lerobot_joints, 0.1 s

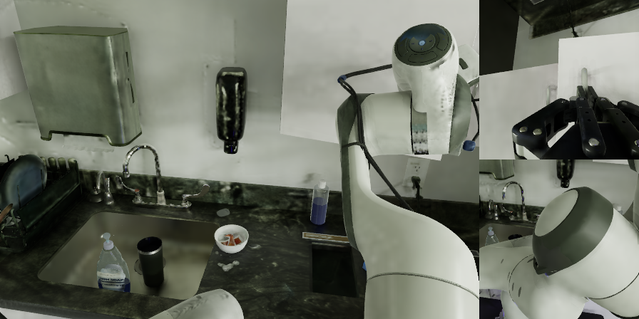R joints 39 -70 -50 -110 -69 117 16, 353 -497 568, 70 -44 -56, 54 84 1, 9. Camera -404 -139 835, 89 7 -45, 7 -100 0
{"j1.pos": 38.6, "j2.pos": -70.4, "j3.pos": -50.0, "j4.pos": -109.6, "j5.pos": -69.3, "j6.pos": 117.2, "j7.pos": 16.1, "grip.pos": 10}

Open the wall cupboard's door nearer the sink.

{"j1.pos": 26.1, "j2.pos": -75.8, "j3.pos": -40.1, "j4.pos": -120.5, "j5.pos": -67.0, "j6.pos": 111.4, "j7.pos": 20.5, "grip.pos": 0}
